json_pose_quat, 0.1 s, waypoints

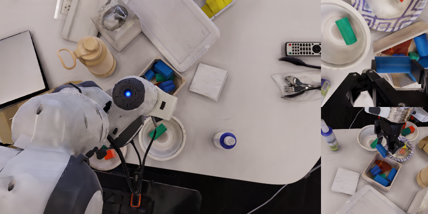R 437 -115 127, 7 -12 -99, 84 54 -1, 58. Camera 338 -153 1177, 8 1 -100, 17 -98 0
{"arm": {"position": [0.437, -0.115, 0.127], "rotation": [0.061, 0.480, 0.874, -0.036], "gripper": 0.058}}

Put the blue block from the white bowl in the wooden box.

{"arm": {"position": [0.459, -0.104, 0.112], "rotation": [0.070, 0.366, 0.928, -0.030], "gripper": 0.018}}
